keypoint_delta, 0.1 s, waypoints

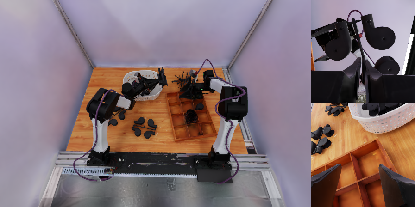R 158 745 521, -98 19 8, 15 35 92, 66. L -1 640 539, 81 -22 54, -29 -96 5, 4. Camera 853, -2 86 51, 100 2 0

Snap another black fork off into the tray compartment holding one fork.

R461478520501462493491453507 L500501500502502499499493500
